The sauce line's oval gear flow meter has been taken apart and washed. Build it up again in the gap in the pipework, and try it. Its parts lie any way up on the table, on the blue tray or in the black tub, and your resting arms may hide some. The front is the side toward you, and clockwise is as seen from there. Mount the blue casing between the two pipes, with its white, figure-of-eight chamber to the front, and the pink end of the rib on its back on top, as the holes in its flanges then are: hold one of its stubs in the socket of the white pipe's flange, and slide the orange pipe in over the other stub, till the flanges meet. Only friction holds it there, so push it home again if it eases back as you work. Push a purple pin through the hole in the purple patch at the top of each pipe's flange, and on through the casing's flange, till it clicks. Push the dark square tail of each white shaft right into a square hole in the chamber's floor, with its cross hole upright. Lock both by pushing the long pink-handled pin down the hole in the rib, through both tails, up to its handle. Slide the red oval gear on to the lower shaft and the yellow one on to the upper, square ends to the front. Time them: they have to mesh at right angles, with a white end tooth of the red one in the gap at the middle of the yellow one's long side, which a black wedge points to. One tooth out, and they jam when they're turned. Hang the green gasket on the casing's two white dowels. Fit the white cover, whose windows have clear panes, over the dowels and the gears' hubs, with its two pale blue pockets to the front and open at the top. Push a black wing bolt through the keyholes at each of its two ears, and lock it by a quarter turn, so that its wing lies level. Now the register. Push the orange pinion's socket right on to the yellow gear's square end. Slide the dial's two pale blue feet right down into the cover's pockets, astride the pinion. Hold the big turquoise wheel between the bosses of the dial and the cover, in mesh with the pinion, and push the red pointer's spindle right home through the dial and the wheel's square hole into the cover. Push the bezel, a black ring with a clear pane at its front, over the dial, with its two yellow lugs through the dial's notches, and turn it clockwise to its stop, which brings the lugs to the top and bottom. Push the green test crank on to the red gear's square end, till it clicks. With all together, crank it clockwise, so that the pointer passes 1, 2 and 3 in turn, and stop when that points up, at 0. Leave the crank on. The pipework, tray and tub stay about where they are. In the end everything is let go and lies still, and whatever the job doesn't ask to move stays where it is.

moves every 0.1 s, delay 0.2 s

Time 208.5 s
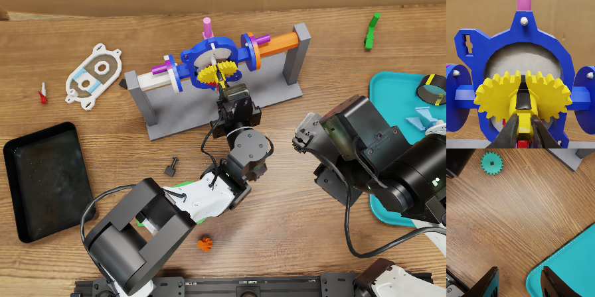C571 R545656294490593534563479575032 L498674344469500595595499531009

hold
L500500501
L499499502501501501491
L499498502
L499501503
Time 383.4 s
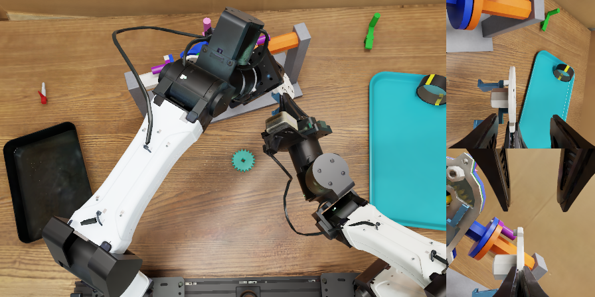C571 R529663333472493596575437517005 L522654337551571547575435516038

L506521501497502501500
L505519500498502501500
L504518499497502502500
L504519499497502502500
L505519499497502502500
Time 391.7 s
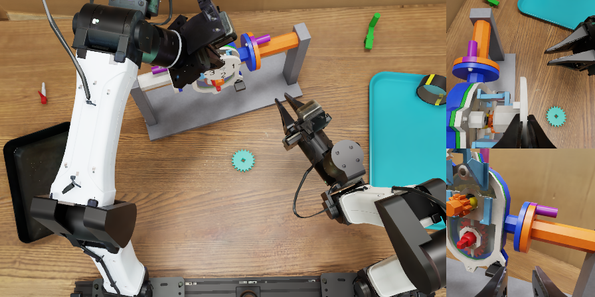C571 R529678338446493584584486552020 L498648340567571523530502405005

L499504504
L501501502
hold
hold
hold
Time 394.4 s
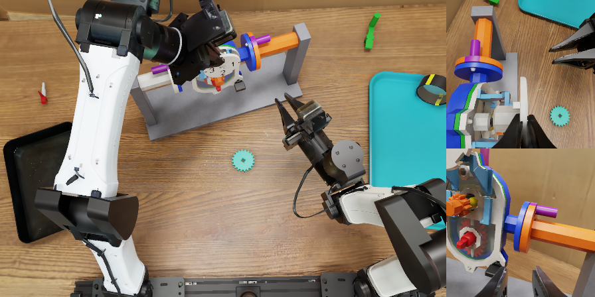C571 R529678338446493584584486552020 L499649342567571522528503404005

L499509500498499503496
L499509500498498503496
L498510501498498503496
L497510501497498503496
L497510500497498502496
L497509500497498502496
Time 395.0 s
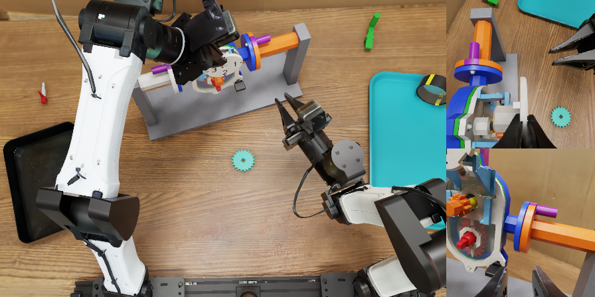C571 R529678338446493584584486552020 L499649342566571522528504404005

L497510500497498502496
L497508500497498502496
L498507500498498502496
L498506500498499502496
L498507500498499502496
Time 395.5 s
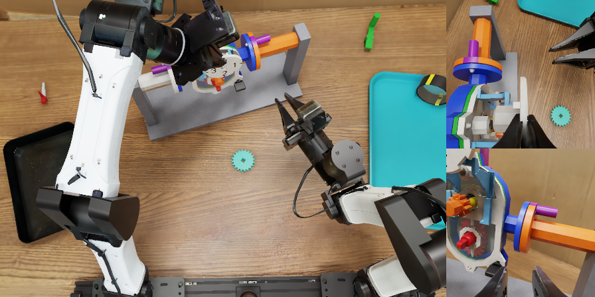C571 R529678338446493584584486552020 L499650342566572522528503404005

L498506500498499502496
L498506500
L498506500
L498505500
L498505500
L498505501
L499505501
L499504502
L499504501
L499504502
L499504502
L499504501
L499504502
L499504502
L499504501
L498503502
L497502502
L496500502
L496498502
L496496502500499500496
L495494502
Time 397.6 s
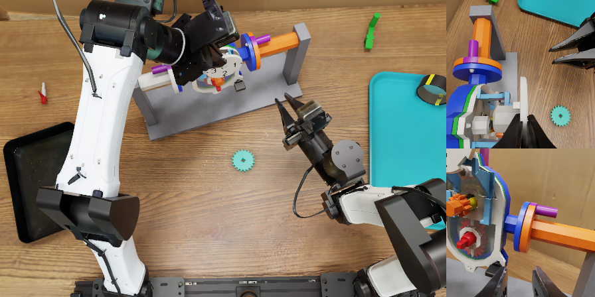C571 R529678338446493584584486552020 L499650342566572522528503404005

L495493501
L496492501
L497493501
L497493501
L497493501
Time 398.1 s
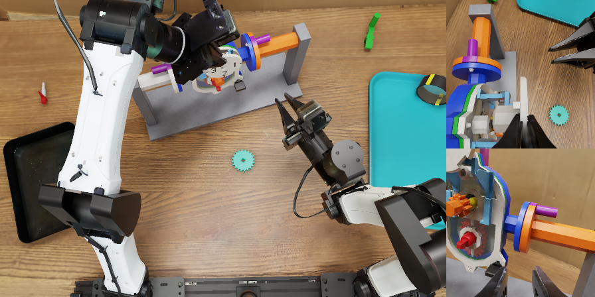C571 R529678338446493584584486552020 L499650342566573521528502404005

L497493501
L497493501
L498493501
L499493501
L501491501503500497496
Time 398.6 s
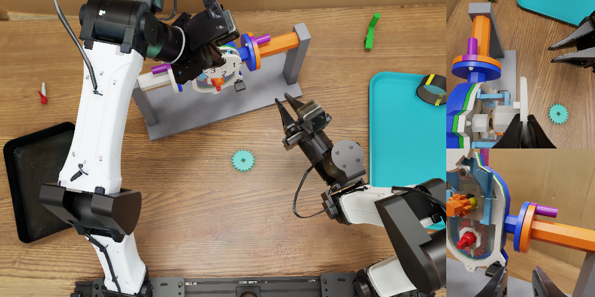C571 R529678338446493584584486552020 L499650342564574520529501404005

L501489500503501497496
L500490499503501497496
L501490499503501497496
L501490499503501497496
L501490499503501498496
L501491498503501498496
L501491498503501498496
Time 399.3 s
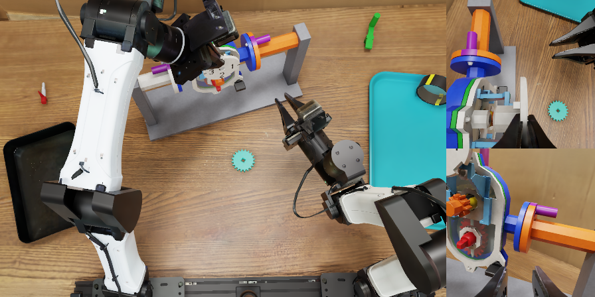C571 R529678338446493584584486552020 L498651342564574520529500404005

L501492498
L501492498
L502493498
L501494498
L501497498
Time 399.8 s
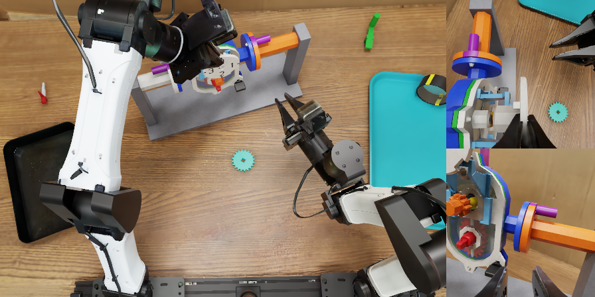C571 R529678338446493584584486552020 L498650342565573520529501404005

hold
hold
L501503500
L501503500
L501503500
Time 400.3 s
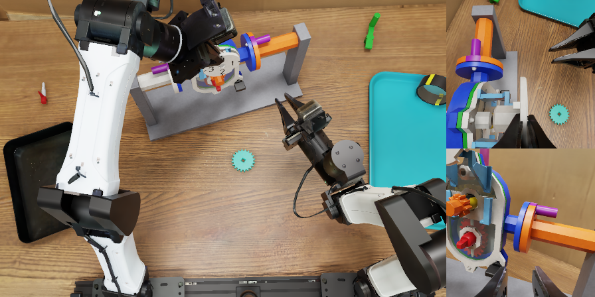C571 R529678338446493584584486552020 L498648342566572522529503404005

L501503500
L501503500
L500502500
L500503500
L501502500
L499503500
L498503500
L498503499
L498503499
L498503500
L498503500
L498504500
L498504500
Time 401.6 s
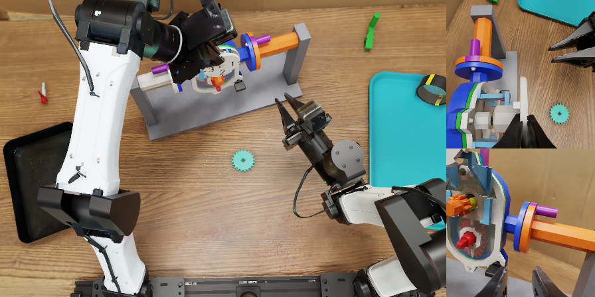C571 R529678338446493584584486552020 L498648341566572521528503404005

L498503500
L498501499
L498501499
L498502500
L498503500
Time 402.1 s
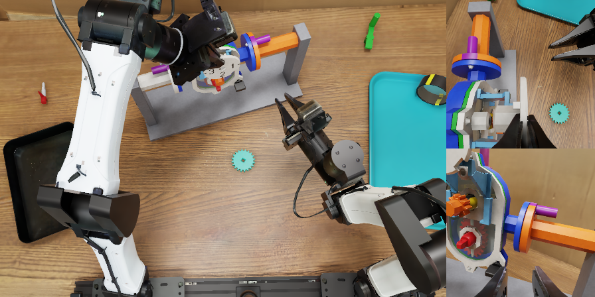C571 R529678338446493584584486552020 L498650341566573520528502404005

L498504500
L498505500
L498505501
L498506501
L498506501
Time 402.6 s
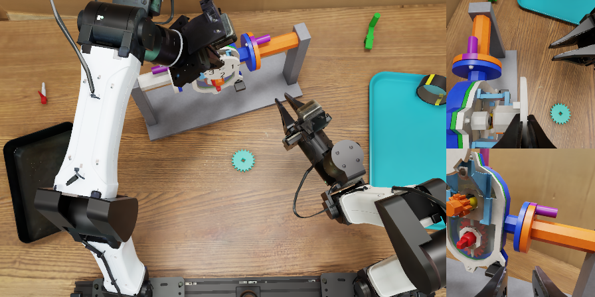C571 R529678338446493584584486552020 L498651341566572521528503404005

L499506501
L499506501
L498506501
L498506501
L499505501
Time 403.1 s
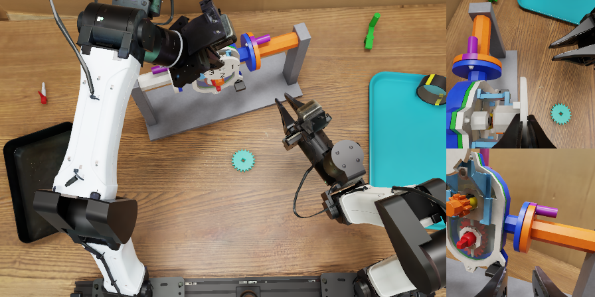C571 R529678338446493584584486552020 L498651341566572522528504404005

L499505501
L499505501
L499505501
L499505501
L499505501
L499505501
L499505501
L499505501
L499505501
L499504501
L499504501
L499504501
L499504501
L499504501
L499503501
L500503501
L500503501
L500503501
L500502501
L500502501
L500502501
L500502501
L500502501
L500496499
L500488498503500499496
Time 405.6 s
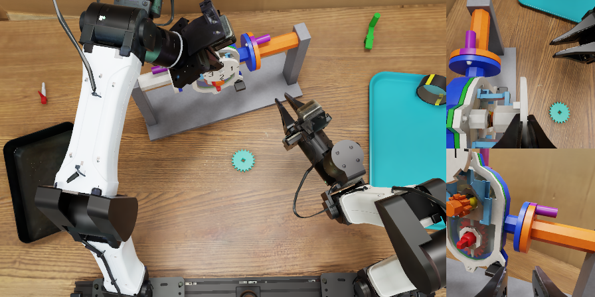C571 R529678338446493584584486552020 L498654342565573520529500404005

L500488497503500499496
L502490497503500499496
L503492497
L503497497502499501496
L502500497501498501496
L500503498501498502496
L500506498500497502496
L500508498500498502496
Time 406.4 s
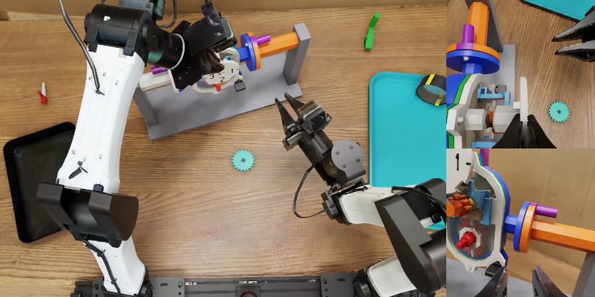C571 R529678338446493584584486552020 L498656342565574519529499404005

L499508498
L499508498
L499508498
L498510499499498502496
L498511499498498502496
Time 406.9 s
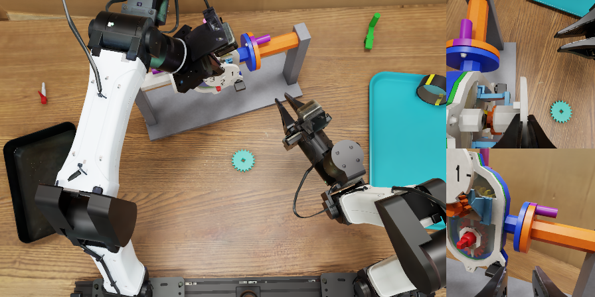C571 R529678338446493584584486552020 L498658342564574520530500405005

L498513500497497502496
L497514500496497503496
L497514500496497503496
L497514500496498503496
L497514500496498503496
